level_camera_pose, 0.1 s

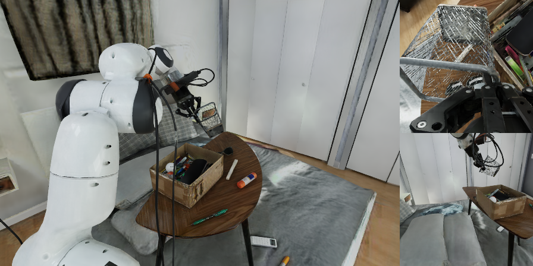R -27 361 832, 50 81 -31, -85 40 -34, 5. Camera 590, -2 45 89, 100 5 0
R493590458550581469415540466005

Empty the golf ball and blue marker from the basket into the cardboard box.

R495592471543589485410541486000
